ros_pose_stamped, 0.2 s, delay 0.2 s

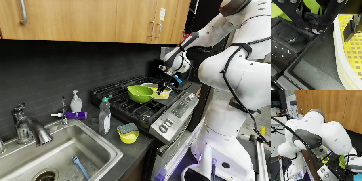R 449 -336 286, 22 20 -95, 62 -78 -1, 39. Camera 12 539 687, 55 -74 -39, -77 -63 11
pose: {position: {x: 0.4488, y: -0.3360, z: 0.2861}, orientation: {x: -0.933, y: -0.326, z: -0.140, w: 0.057}}
gripper: {position: 0.0393}

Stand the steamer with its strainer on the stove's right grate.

pose: {position: {x: 0.4556, y: -0.3379, z: 0.2823}, orientation: {x: -0.937, y: -0.312, z: -0.148, w: 0.051}}
gripper: {position: 0.0000}
